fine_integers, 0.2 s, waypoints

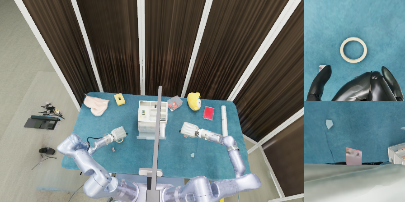R 409 -210 225, 13 -2 -99, 24 97 1, 22, tips -5 98 109, -20 120 135, -23 80 86, -37 79 75, -49 78 59. L 400 270 76, 0 3 -100, 58 -82 -2, 80, tips 29 81 126, 43 146 136, 40 80 83, 47 80 63, 64 78 56. Camera -137 0 1352, 57 4 -82, 9 -100 2
40857,-21004,22534,3689,29882,-118,2237,-470,9792,10857,-2032,12034,13548,-2280,8040,8584,-3730,7864,7458,-4874,7807,5925,40030,26993,7642,-29695,-9461,-63,7984,2948,8055,12635,4282,14642,13600,4004,7991,8270,4742,7974,6259,6431,7808,5550

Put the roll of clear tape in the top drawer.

40852,-21006,22531,3663,29895,-116,626,-480,9782,10887,-2032,12023,13545,-2280,8040,8584,-3730,7864,7458,-4877,7805,5933,40546,28037,6986,-29674,-9467,174,7955,2932,8107,12589,4283,14639,13600,4004,7992,8270,4742,7974,6259,6431,7808,5550
